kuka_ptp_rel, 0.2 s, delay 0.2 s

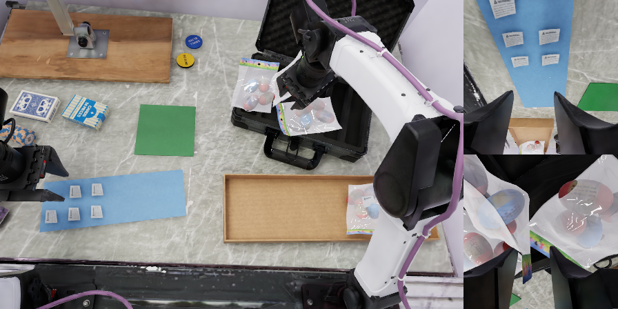R joints 15 118 102 -59 12 65, 432 -192 101, 31 -14 -94, -75 -64 -15, 35. L joints 6 76 56 -71 4 -85, 205 282 104, -1 -7 -100, 100 1 -1, 46. Camera 13 4 707, 41 -9 -91, 0 -100 9

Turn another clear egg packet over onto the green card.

R: PTP_REL {A1 0.01, A2 0.22, A3 0.27, A4 -0.19, A5 0.00, A6 0.01}
R: GRIP(16.3)
L: GRIP(46.8)
